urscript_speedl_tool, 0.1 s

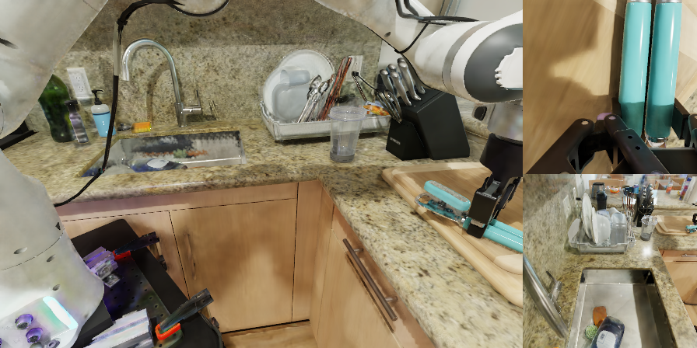R 384 304 363, 1 100 0, -82 1 -57, 48. Camera 348, -1 47 89, 100 3 0

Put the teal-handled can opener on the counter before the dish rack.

speedl(in_tool([-0.005, 0.002, -0.119, 0.00, 0.00, 0.00]), a=5)
rq_move(234)
